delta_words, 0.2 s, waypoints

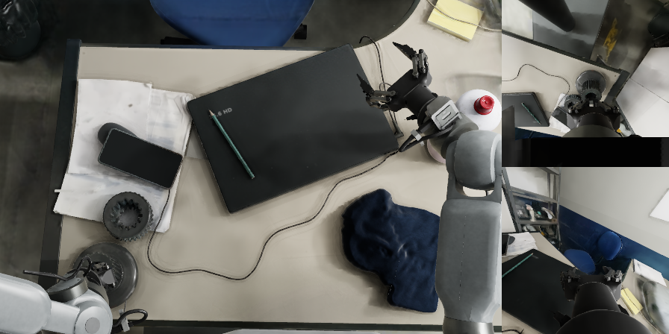R 237 1126 527, -42 47 77, 74 -32 60, 88. L -288 1209 149, -12 93 36, -95 0 -32, 13. Camera 1311, 0 96 27, 100 0 0

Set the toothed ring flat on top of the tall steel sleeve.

R right 0 tipaway 0 open 1 L right 10 up 29 away 20 tipnear 3 ccw 4 tipright 2 close 1
